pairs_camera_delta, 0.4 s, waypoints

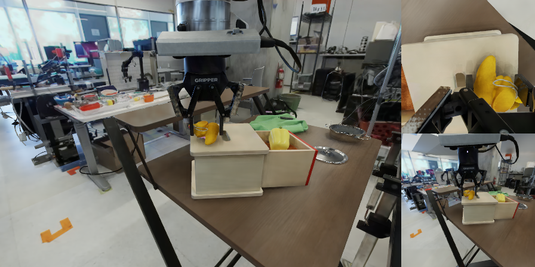R 12 -7 401, 4 92 38, -100 1 6, 55. Camera 283, -3 -92 -39

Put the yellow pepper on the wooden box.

position x=+7 y=-23 z=-10 rotation rx=+0.0 ry=+0.0 rz=-0.1 grip=+2
